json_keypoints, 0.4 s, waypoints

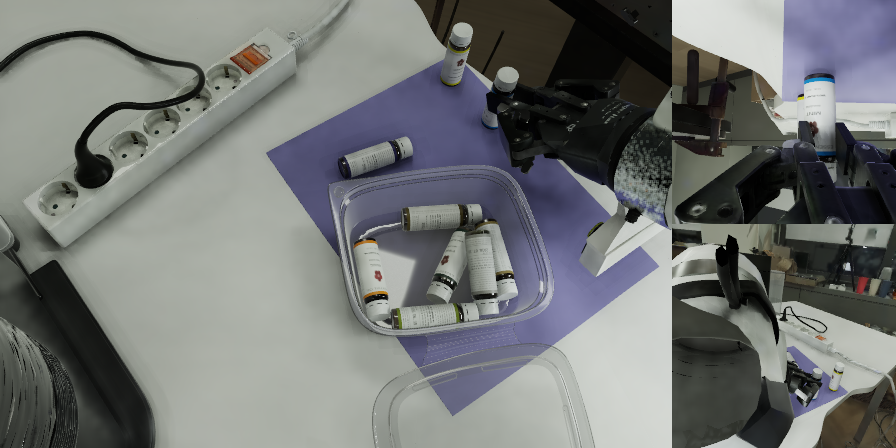R 357 -22 52, -13 -87 -48, 99 -14 -1, 22. Camera 756 163 555, -30 -34 -89, -75 66 0
{"arm": {"points": [372.2, 82.6, 109.6, 336.4, -18.9, 52.5, 377.5, -24.8, 52.3]}}

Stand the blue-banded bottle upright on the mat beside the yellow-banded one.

{"arm": {"points": [372.8, 82.7, 105.3, 331.2, -18.6, 49.2, 385.4, -26.0, 49.0]}}
